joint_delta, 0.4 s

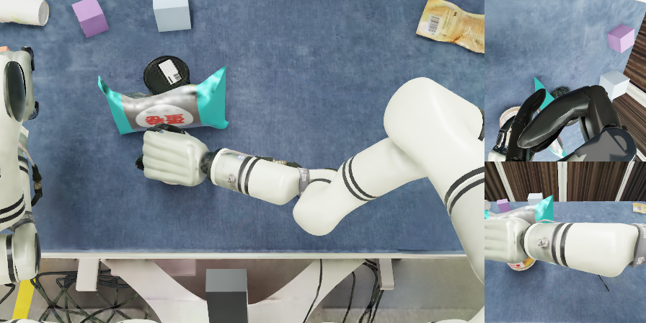R joints 78 -111 -4 -69 -68 49 -65, 356 117 58, 33 4 -94, -9 100 1, 81, tips -33 82 128, -46 151 136, -44 80 83, -55 83 62, -71 78 51. L joints -76 -98 39 -112 -8 121 -4, 415 325 187, 46 -23 -86, 89 5 46, 47, tips 26 90 119, 50 130 139, 49 78 90, 57 81 65, 73 78 54. Camera -3 -2 850, 40 0 -92, 0 -100 0

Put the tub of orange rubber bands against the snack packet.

R511475488596446481592454t500500500i500500500 L500500500500500500500507t500501499i500499500
